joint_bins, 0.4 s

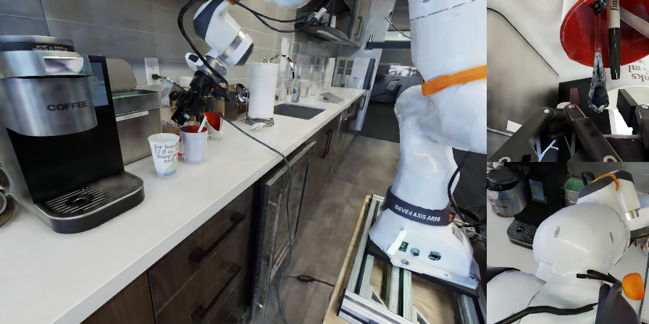R joints 34 21 -38 -108 63 120 -110, 663 127 149, 20 61 -76, -95 31 0, 44. Camera 80 629 342, 50 -77 -41, -82 -56 6

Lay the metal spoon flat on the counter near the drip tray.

127 127 129 128 127 128 128 126
